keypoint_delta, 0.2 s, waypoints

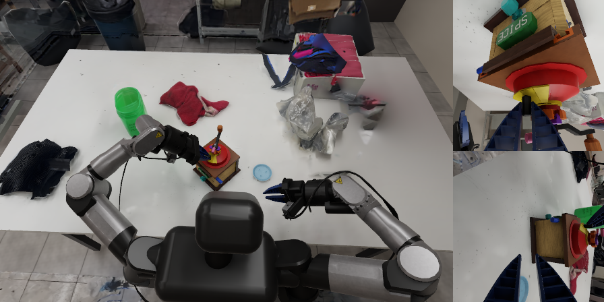R 154 894 394, -78 59 21, -44 -76 48, 18. L -78 870 550, 63 76 12, -17 -1 98, 11. Camera 1051, 0 83 55, 100 0 0

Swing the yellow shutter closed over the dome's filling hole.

R501500499498496504502503499 L494500519506500463496500484
